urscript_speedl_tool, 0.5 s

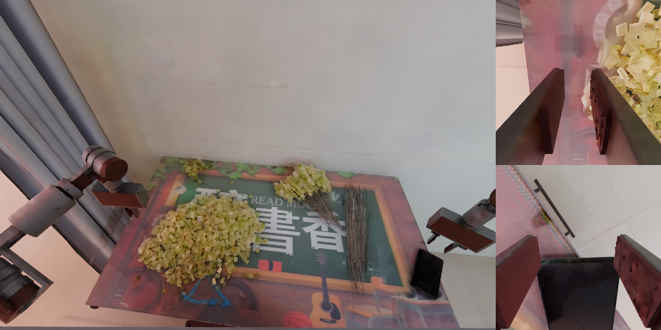R 710 837 382, 0 100 0, 78 0 -62, 48. L -417 759 464, 0 100 0, 100 0 -8, 17. Base. Camera 884, 0 73 68, 100 0 0

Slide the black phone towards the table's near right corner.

speedl(in_tool([0.002, 0.010, 0.057, 0.00, 0.00, 0.00]), a=5) # right
rq_move(132) # right
speedl(in_tool([0.000, 0.000, 0.000, 0.00, 0.00, 0.00]), a=5) # left
rq_move(201) # left
set_base([0.000, 0.000, 0.000])
